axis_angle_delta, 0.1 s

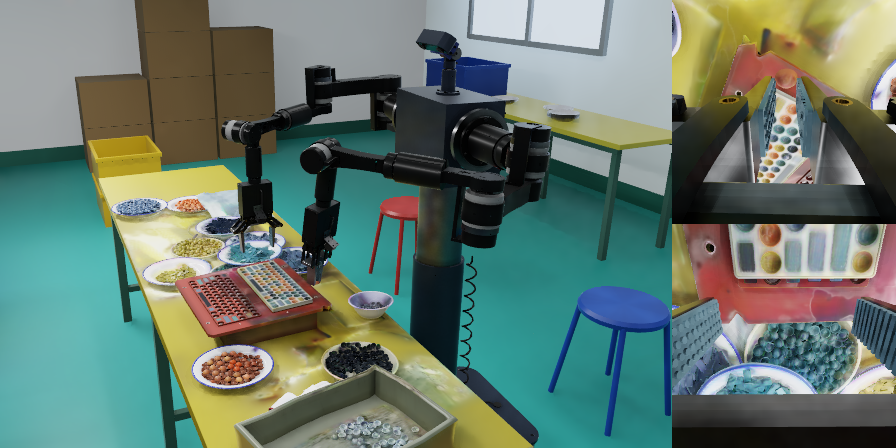R 530 -145 144, 0 -1 -100, 99 12 0, 83. L 462 191 185, 7 -15 -99, 81 58 -3, 14. Camera 945 1677 899, -32 -88 -34, -94 34 0

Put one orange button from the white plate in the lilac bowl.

right position: 0.0 0.0 0.0; rotation: -0.19 0.05 -0.98 0.1; gripper: 8.4
left position: -0.2 0.1 0.1; rotation: 0.67 -0.41 -0.62 0.3; gripper: 1.2
